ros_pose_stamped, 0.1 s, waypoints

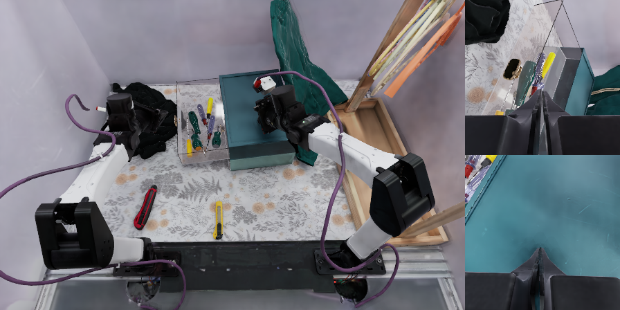R 412 -52 183, 73 44 -52, 53 -85 2, 0. L 424 263 214, 87 -10 -48, 40 -40 82, 0. Camera -129 21 853, 52 2 -85, -1 -100 -3
right_pose: {position: {x: 0.4125, y: -0.0516, z: 0.1828}, orientation: {x: -0.838, y: -0.244, z: -0.472, w: 0.125}}
right_gripper: {position: 0.0000}
left_pose: {position: {x: 0.4239, y: 0.2627, z: 0.2143}, orientation: {x: 0.734, y: 0.447, z: 0.404, w: 0.314}}
left_gripper: {position: 0.0000}

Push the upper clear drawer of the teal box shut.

right_pose: {position: {x: 0.3994, y: -0.0570, z: 0.1563}, orientation: {x: -0.863, y: -0.252, z: -0.423, w: 0.115}}
left_pose: {position: {x: 0.4025, y: 0.2729, z: 0.1641}, orientation: {x: 0.648, y: 0.560, z: 0.284, w: 0.431}}
